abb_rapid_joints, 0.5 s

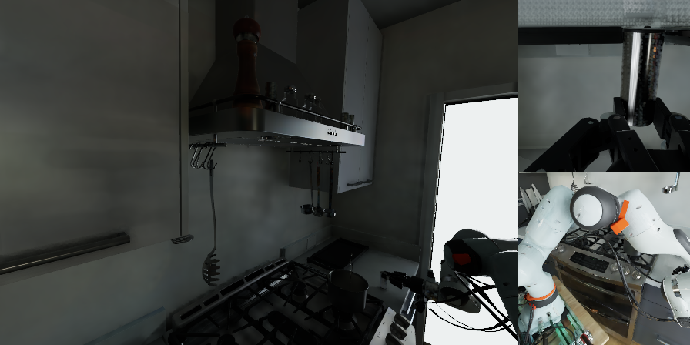R joints -39 42 -14 -103 112 96 -143, 625 -395 78, 94 34 -4, -34 94 2, 32. Camera -6 688 703, 89 -45 -9, -45 -89 2
MoveAbsJ [-38.7,42.0,-14.0,-102.8,111.9,96.2,-142.8], vmax, fine, tool0;
g_MoveTo 31.6;

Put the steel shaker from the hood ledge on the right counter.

MoveAbsJ [-39.8,45.7,-13.2,-99.9,114.3,94.9,-144.4], vmax, fine, tool0;
g_MoveTo 0.0;
